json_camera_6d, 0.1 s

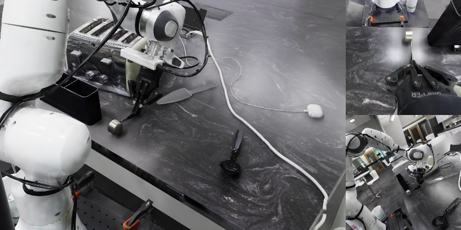R -114 -15 1213, -35 93 14, -79 -37 49, 5. Camera 738, 0 -80 -60
{"arm": {"position": [-0.114, -0.015, 1.213], "rotation": [-0.508, -0.068, -0.859, -0.785, -0.372, 0.495], "gripper": 0.005}}

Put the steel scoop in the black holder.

{"arm": {"position": [-0.120, -0.060, 1.165], "rotation": [-0.465, -0.001, -0.885, -0.820, -0.376, 0.431], "gripper": 0.000}}
